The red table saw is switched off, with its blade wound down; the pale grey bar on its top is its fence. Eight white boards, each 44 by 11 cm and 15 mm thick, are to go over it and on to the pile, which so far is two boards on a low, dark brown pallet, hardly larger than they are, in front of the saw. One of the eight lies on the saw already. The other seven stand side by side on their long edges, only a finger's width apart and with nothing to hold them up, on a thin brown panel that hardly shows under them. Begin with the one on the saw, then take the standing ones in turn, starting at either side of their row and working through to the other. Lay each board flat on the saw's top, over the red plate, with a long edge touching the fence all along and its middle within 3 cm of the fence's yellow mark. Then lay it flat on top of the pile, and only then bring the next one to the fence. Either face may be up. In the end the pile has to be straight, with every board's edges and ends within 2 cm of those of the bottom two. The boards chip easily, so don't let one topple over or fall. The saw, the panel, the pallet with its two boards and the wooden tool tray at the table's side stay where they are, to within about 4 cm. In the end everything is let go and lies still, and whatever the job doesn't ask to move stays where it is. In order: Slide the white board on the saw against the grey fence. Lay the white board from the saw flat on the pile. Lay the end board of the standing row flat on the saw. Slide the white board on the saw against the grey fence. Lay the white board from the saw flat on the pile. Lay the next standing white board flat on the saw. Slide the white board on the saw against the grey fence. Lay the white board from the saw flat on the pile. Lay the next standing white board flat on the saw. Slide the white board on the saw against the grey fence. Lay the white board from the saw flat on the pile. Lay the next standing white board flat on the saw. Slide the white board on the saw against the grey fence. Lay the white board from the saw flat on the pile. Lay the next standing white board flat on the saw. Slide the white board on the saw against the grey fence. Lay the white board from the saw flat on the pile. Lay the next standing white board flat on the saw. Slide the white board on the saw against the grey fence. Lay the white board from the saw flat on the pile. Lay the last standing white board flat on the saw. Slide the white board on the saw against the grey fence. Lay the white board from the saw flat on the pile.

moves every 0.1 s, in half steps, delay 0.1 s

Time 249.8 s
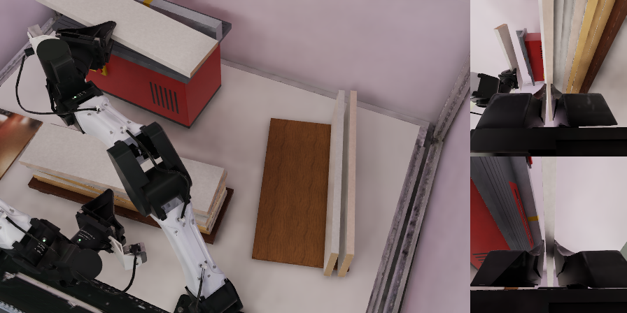C555 R432687467512499599510400498015 L437732389552513585495599487005

R488510497518496505490
R486516498516496501490
R484524499513496498490
R483530502509496496490
R482528500506496495490
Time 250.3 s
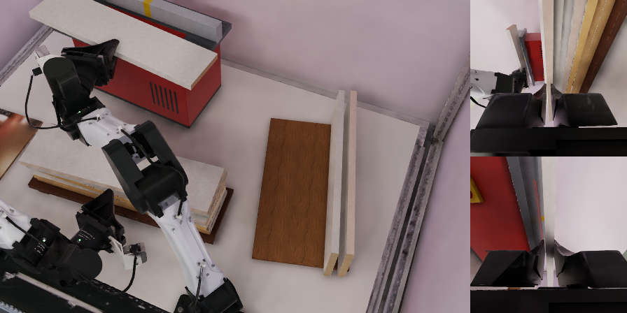C555 R431702467511504599503400503015 L437732389552513585495599487005

R484522499507496497490
R488506497508496498490
R488514497507496497490
R488512497505496497490
R487510500
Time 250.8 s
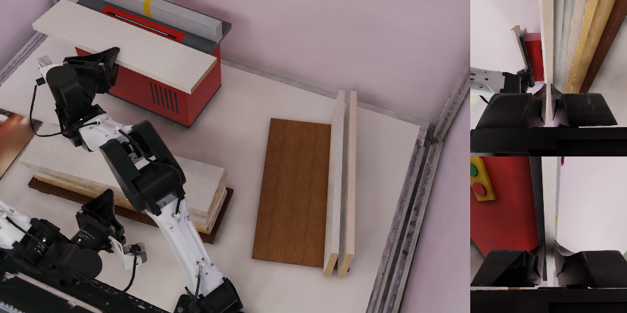C555 R431705468510503599501400503015 L437732389552513585495599487005

R487510500504498498536
R487510500504498498536
R487510500504498500532
R488510499
R488512499
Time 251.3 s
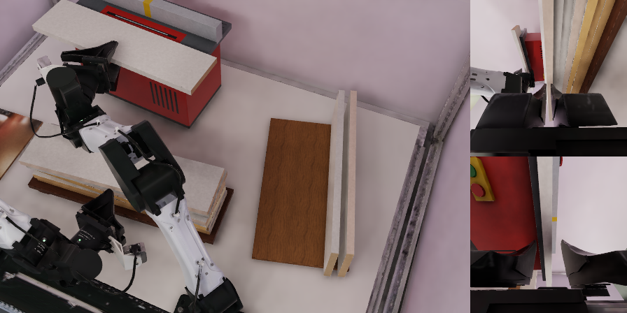C555 R430704467510501600501400501050 L437732389552513585495599487005

R493512499
R498508501
R497502493
R491496486
R484494476497504499500
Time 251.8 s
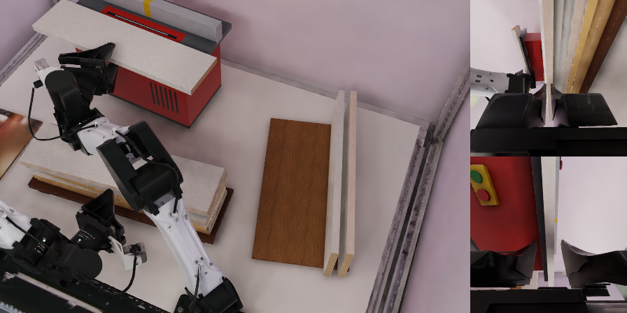C555 R428705467509500600501400500050 L437732389552513585495599487005

R480494472
R485492469497506499500
R492490475497508499500
R501490479497510499500
R508490485497510499500
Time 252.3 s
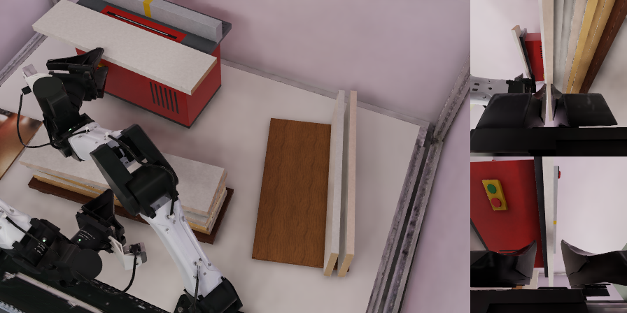C555 R423705463508500600501400500050 L437732389552513585495599487005

R506490486497510499500
R504490485497508499500
R500488482497508499500
R501488484497506499500
R506488488497506499500
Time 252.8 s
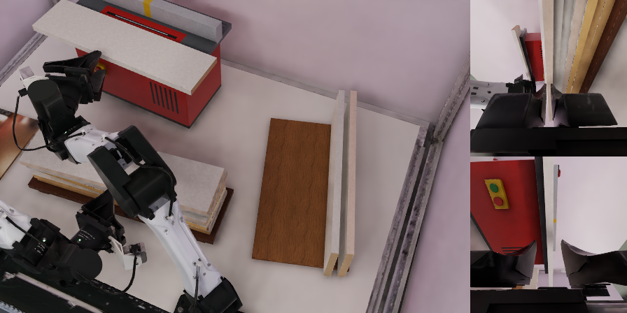C555 R421705460510500600500400500050 L437732389552513585495599487005

R508488494499506498500
R512488497499506498460
R512488497499506498460
R510488497498506501461
R508488498500504500488
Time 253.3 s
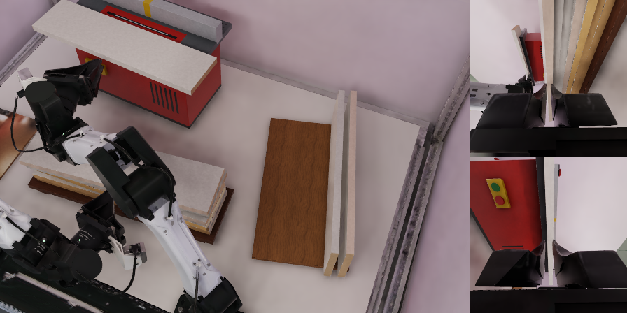C555 R422706460511501599500400501005 L437732389552513585495599487005

R506486499
R502482499
R502482499
R502482499
R502482499
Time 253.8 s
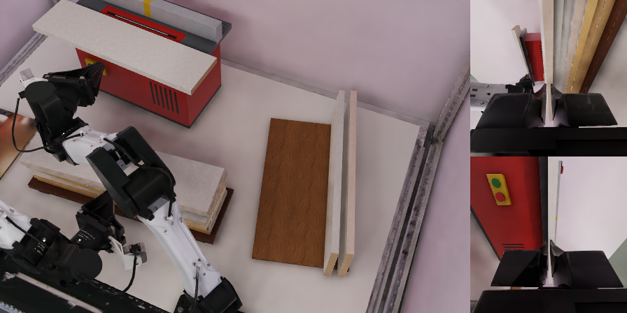C555 R422706460513502599499400502000 L437732389552513585495599487005

R502484499
R502486499
R500490500
R500496500
hold
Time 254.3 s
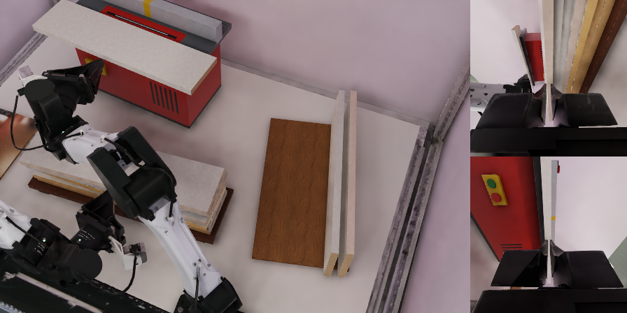C555 R422704460513501599500400501000 L437732389552513585495599487005

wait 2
R503502507500498500500
R507500514500496500500
R516500532500492500500
R522498545501486502500
R531498560501482502500
R537498569502480499500
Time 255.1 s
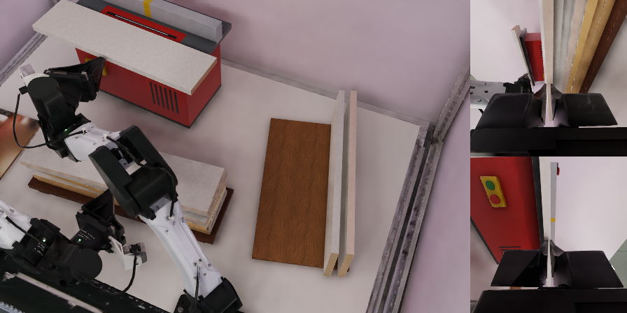C555 R425704463509501600500400501000 L437732389552513585495599487005

R533498569502476499500
R530498568502472499500
R527496560503472501500
R522496556503472501500
R515498541503478501500
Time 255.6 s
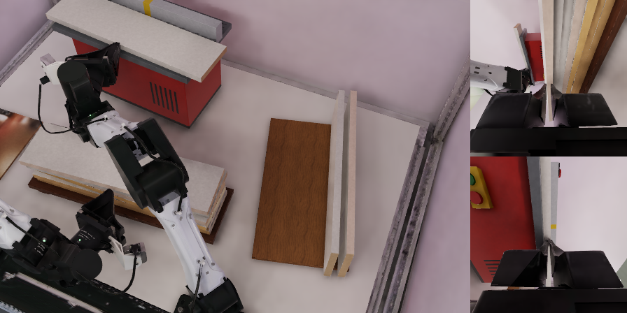C555 R431704474497501600499400501000 L437732389552513585495599487005

R508498531503482501500
R511498523503488501500
R518498520503494501500
R522498518
R526500517
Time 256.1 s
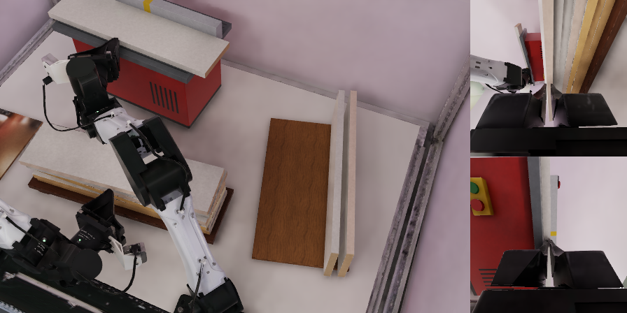C555 R429704476488501599499400501000 L437732389552513585495599487005

R524500508501506502500
R518500500501510502500
R512500479501518502500
R502500459501526502500
R508500429501526502500
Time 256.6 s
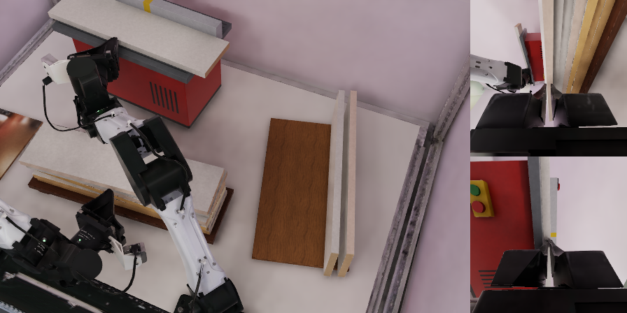C555 R429703476490501599500400501000 L437732389552513585495599487005

R510502406501522502500
R503502414498512501500
R514498418501500502540
R529500426501490502540
R541514425497486499540
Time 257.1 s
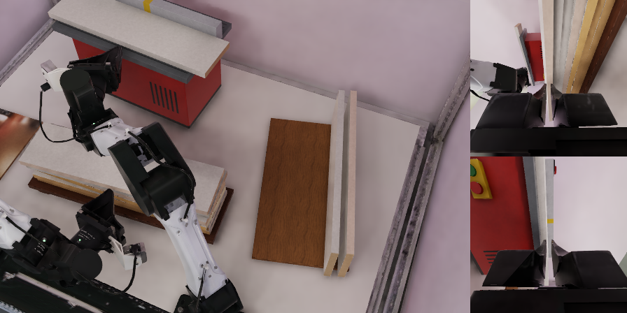C555 R435702463498500600500400500038 L437732389552513585495599487005

R545510432500480500521 L497492504
R550506443501474502517 L495486507
R558512445500472500509 L493478508500502500500
R535516463500476500500 L493478508
R527516465500474500500 L484462519501506497500
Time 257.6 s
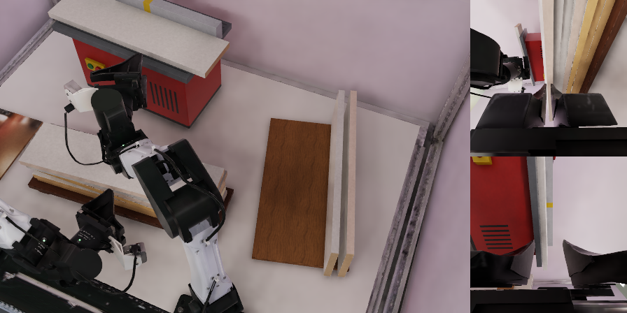C555 R450700451489500599500400500058 L437731389552513584495599488005

R527520465499472498500 L476450529501510497500
R545532456496470495500 L470442539504512498500
R535526467496476497500 L479450535502510499500
R531518472497474499500 L481448543504512498509
R527522474496472497500 L477452553504516500509
